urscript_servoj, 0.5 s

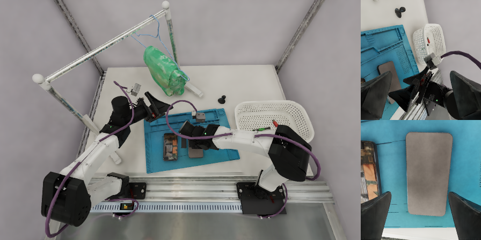R joints 60 95 59 -31 23 56, 212 -20 54, 51 11 -85, 2 -99 -11, 88. L joints -14 65 37 12 36 -54, 297 107 223, 62 -76 -21, -22 -43 88, 90. Camera -111 27 851, 49 2 -87, 0 -100 -2
servoj([1.0411, 1.6520, 1.0222, -0.5324, 0.4090, 0.9719]) # right
rq_move(7) # right
servoj([-0.2365, 1.1296, 0.6514, 0.2080, 0.6273, -0.9429]) # left
rq_move(1) # left

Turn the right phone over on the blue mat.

servoj([1.0606, 1.6739, 1.0138, -0.5197, 0.4524, 0.9858]) # right
rq_move(0) # right
